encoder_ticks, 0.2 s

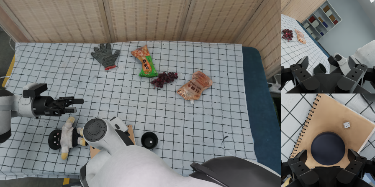R joints 72 14 -14 -148 12 162 49, 248 115 40, 0 0 -100, -73 -68 0, 85. L joints 35 19 1 -139 -59 78 66, 367 230 212, 5 -100 0, -64 -3 76, 85. Camera 154 -18 874, 38 1 -93, 4 -100 0
2864,2212,1892,364,2184,3889,2609,85,2445,2260,2054,463,1373,2940,2802,85

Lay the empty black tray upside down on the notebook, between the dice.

2885,2104,1847,354,2091,3793,2672,85,2445,2260,2054,463,1373,2940,2802,85
